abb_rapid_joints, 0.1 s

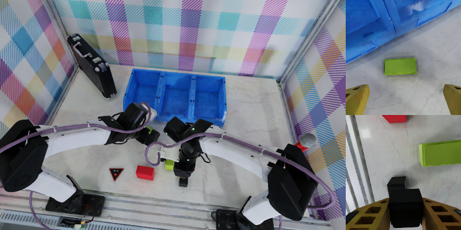R joints 54 89 63 -60 -9 -30, 144 -65 99, -9 15 -99, 99 -10 -10, 31. L joints -38 85 45 -14 -7 -8, 298 94 83, 53 -26 -81, -47 -88 -2, 87. Camera -128 -44 833, 57 4 -82, 10 -99 2
T_ROB_R: MoveAbsJ [54.2,88.7,63.1,-60.1,-8.8,-29.7], vmax, fine, tool0;
T_ROB_R: g_MoveTo 30.9;
T_ROB_L: MoveAbsJ [-38.3,85.0,45.3,-14.3,-7.2,-8.0], vmax, fine, tool0;
T_ROB_L: g_MoveTo 86.8;

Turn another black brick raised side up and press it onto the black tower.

T_ROB_R: MoveAbsJ [58.1,87.3,59.9,-60.5,-0.7,-31.2], vmax, fine, tool0;
T_ROB_R: g_MoveTo 23.7;
T_ROB_L: MoveAbsJ [-36.0,90.5,47.9,-16.1,-5.6,-9.3], vmax, fine, tool0;
T_ROB_L: g_MoveTo 87.0;
